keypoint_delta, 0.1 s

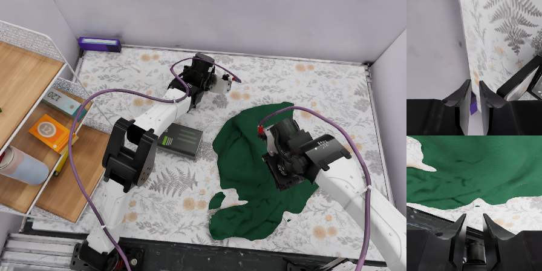R 227 722 164, -6 99 14, 90 -1 43, 20. L -33 772 570, 9 62 78, -9 78 -61, 13. Camera 854, 2 92 39, 100 -2 0

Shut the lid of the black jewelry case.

R500500500504500502496500498 L498502482502495503500501497
